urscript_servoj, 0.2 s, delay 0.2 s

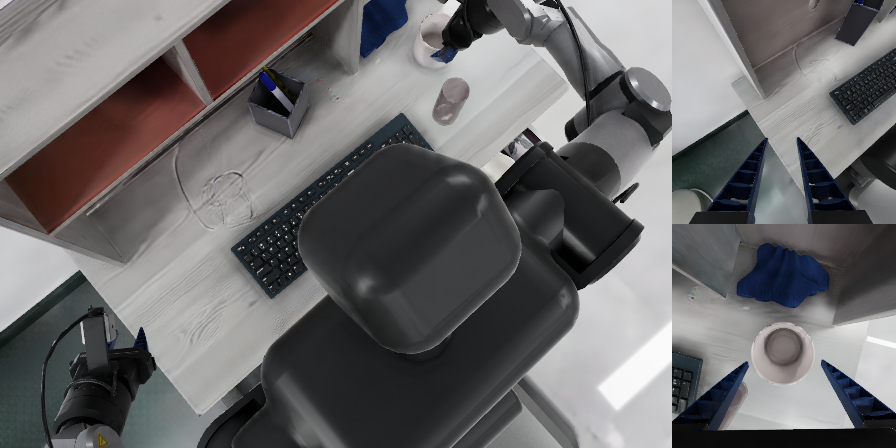R joints -4 -57 -8 -79 115 -66 61, 351 -500 91, 33 9 -94, 26 -97 0, 100. L joints 30 57 20 -130 -103 -56 -62, 284 320 199, 51 -36 -79, -57 -82 0, 38. Camera 48 69 1246, 14 -12 -98, -66 -75 0
servoj([-0.0662, -0.9918, -0.1327, -1.3847, 2.0096, -1.1600, 1.0651]) # right
rq_move(1) # right
servoj([0.5305, 0.9952, 0.3457, -2.2669, -1.7921, -0.9687, -1.0886]) # left
rq_move(159) # left

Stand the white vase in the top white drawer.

servoj([-0.1748, -0.9553, -0.0698, -1.2763, 2.0427, -1.1391, 1.0447]) # right
rq_move(103) # right
